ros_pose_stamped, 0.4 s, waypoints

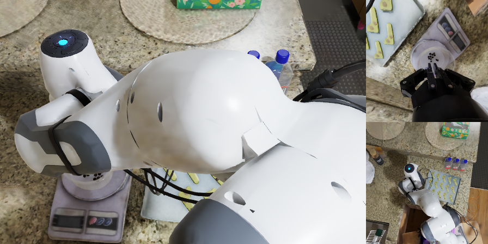R 579 180 70, 6 2 -100, -27 96 1, 13. Camera 90 180 812, 55 -24 -80, -37 -93 2
pose: {position: {x: 0.5789, y: 0.1800, z: 0.0702}, orientation: {x: -0.136, y: 0.990, z: 0.008, w: 0.032}}
gripper: {position: 0.0126}

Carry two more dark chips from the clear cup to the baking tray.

pose: {position: {x: 0.5775, y: 0.1806, z: 0.0464}, orientation: {x: -0.132, y: 0.990, z: 0.009, w: 0.043}}
gripper: {position: 0.0127}
